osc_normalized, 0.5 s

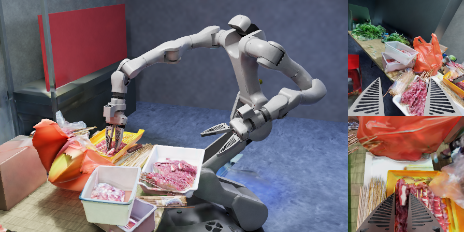R 676 10 101, 22 25 -94, 74 -67 -1, 32. L 354 434 248, 93 -1 -37, 11 -95 30, 116. Camera 970 1686 874, -32 -88 -34, -94 34 0

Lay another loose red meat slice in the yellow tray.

[0.003, 0.001, 0.000, -0.005, 0.002, 0.000, 0.45, 0.000, 0.000, 0.000, 0.000, 0.000, 0.000, -0.94]
